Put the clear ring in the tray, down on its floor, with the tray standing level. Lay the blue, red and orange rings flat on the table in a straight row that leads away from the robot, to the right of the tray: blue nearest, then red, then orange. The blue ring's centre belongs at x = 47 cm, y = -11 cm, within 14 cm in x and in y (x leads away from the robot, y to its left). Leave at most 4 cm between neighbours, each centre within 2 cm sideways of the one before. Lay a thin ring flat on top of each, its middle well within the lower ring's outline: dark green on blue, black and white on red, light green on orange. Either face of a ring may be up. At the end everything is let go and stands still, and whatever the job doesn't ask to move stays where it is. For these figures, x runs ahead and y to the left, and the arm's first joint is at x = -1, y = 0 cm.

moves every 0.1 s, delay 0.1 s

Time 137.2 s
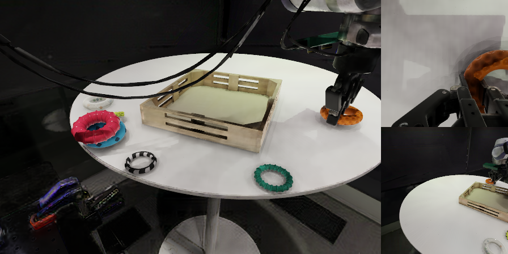C532 R587571366498600499580502560016e486469314

R507509503501500498514
R507509502501500498514
R507508502501500499506
R506498502
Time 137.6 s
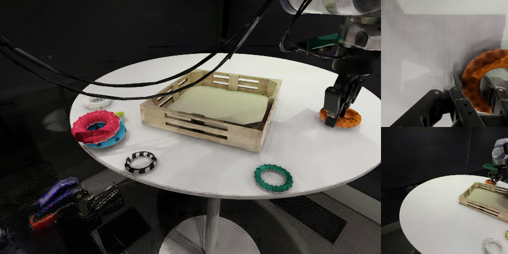C532 R587571366499600499580502560030e486469314

R506488502
R505473502
R503460502
R481446502497501499500
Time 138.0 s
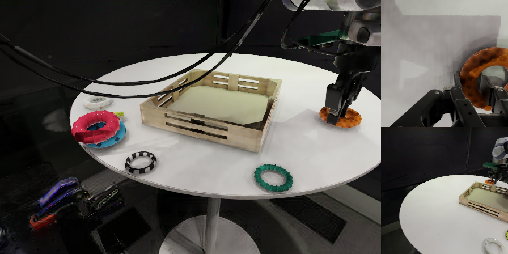C532 R588567367500600500580500560030e484466314

R460438503494503500500
R432450504491504500500
R412464503489506500500
R400482499488507499500
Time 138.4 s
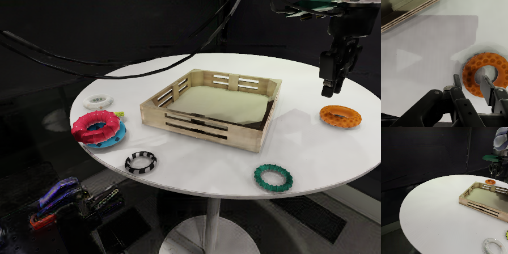C532 R575551371500600497581502559030e475454314

R396493496487507499500
R397499494488507497500
R402500495489506496500
R405499496490506495500
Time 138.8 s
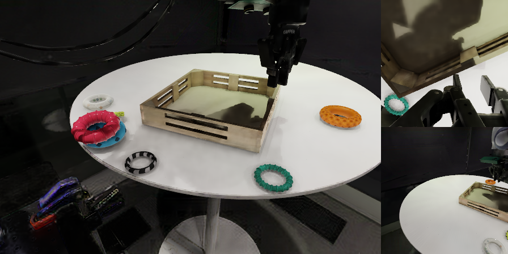C532 R544550373497599484584511554030e459440313

R407497498490506495500
R409496500491506494500
R410495501491506494500
R410494501490506494500
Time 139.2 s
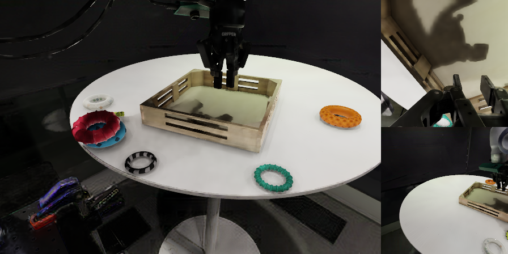C532 R514550374498597476586514549030e446432310

R410493501490506495500
R412492502490506495500
R413492503490505495500
R414493505490506495500
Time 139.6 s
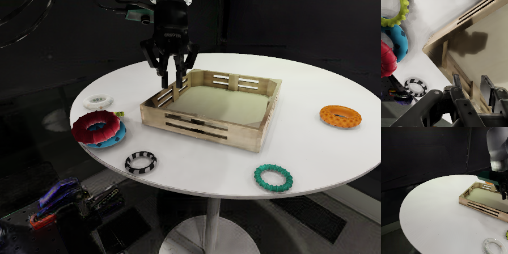C532 R485550375498594466588518543030e437428307

R413493507490506495500
R415504509491507496500
R417515510491507496500
R438521509493506497500
